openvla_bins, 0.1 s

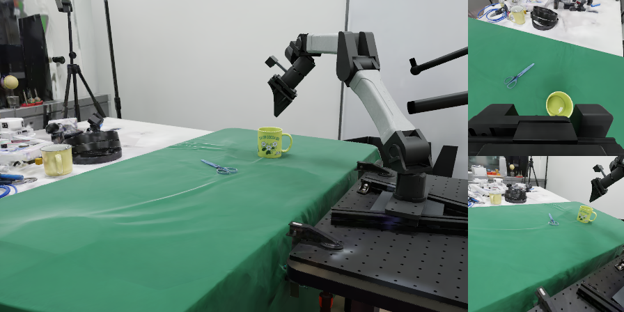R 148 -144 1364, -64 69 34, 20 -27 94, 38. Camera 383, 0 -96 -26

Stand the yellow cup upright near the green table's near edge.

128 128 128 127 127 128 137
